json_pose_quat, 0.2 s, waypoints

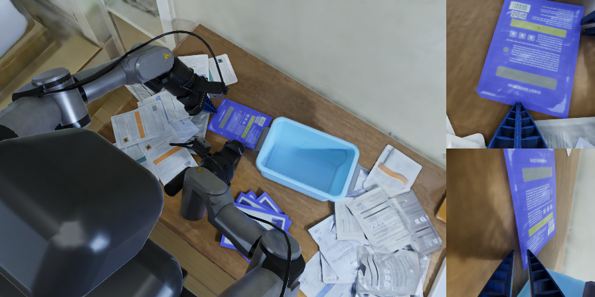R 454 -21 17, 78 3 -63, 63 3 78, 17. L 503 128 12, 23 -54 -81, -92 -40 0, 0. Camera 100 -202 1041, 29 21 -93, 59 -81 0
{"right": {"position": [0.454, -0.021, 0.017], "rotation": [0.300, 0.624, 0.651, 0.312], "gripper": 0.017}, "left": {"position": [0.503, 0.128, 0.012], "rotation": [0.171, 0.795, -0.521, 0.259], "gripper": 0.000}}

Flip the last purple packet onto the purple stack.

{"right": {"position": [0.455, -0.023, 0.018], "rotation": [0.301, 0.630, 0.646, 0.308], "gripper": 0.018}, "left": {"position": [0.500, 0.128, 0.009], "rotation": [0.171, 0.796, -0.522, 0.255]}}
